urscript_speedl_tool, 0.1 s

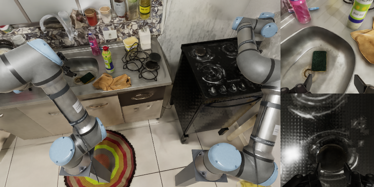R 743 892 835, 0 96 -29, 100 0 0, 53. L -507 934 794, 38 84 38, 70 0 -71, 87. Camera 1159, -1 84 54, 100 2 0

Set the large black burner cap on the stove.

speedl(in_tool([0.116, -0.136, -0.013, 0.04, 0.30, 0.28]), a=5) # right
rq_move(99) # right
speedl(in_tool([0.000, 0.000, 0.000, 0.00, 0.00, 0.00]), a=5) # left
rq_move(1) # left
